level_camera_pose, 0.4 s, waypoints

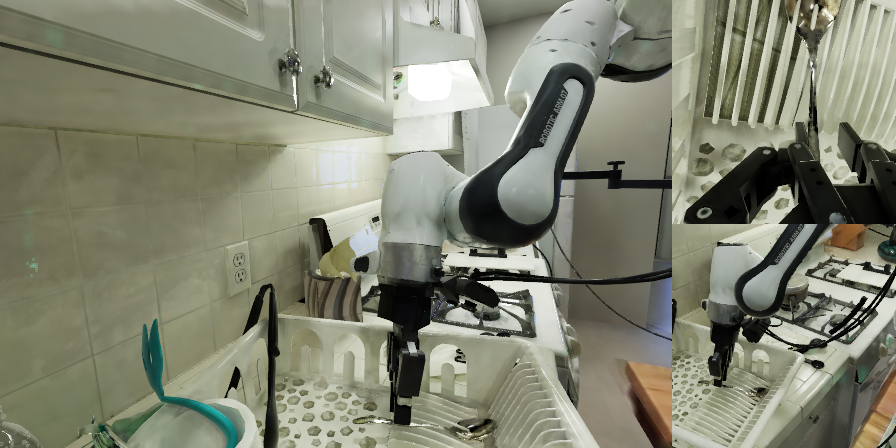R 73 311 387, -12 96 -27, -1 -28 -96, 31. Camera 373, -1 16 99, 100 4 0
R518578347488596473499472404031

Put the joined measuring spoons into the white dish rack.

R525554352489596475503475403031
